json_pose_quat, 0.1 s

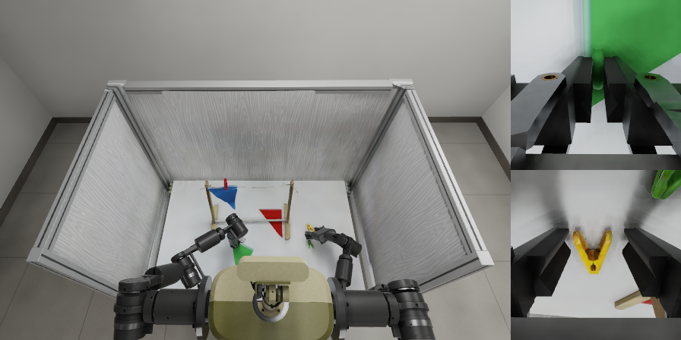R 483 -264 17, 45 22 -86, -42 91 1, 44. L 410 156 17, 1 0 -100, -91 42 -1, 8. Camera -124 26 1543, 56 2 -83, 1 -100 -1
{"right": {"position": [0.483, -0.264, 0.017], "rotation": [0.254, -0.206, 0.943, 0.059], "gripper": 0.044}, "left": {"position": [0.410, 0.156, 0.017], "rotation": [0.003, -0.539, 0.842, -0.003], "gripper": 0.008}}

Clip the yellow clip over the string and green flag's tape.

{"right": {"gripper": 0.011}, "left": {"position": [0.410, 0.156, 0.016], "gripper": 0.000}}
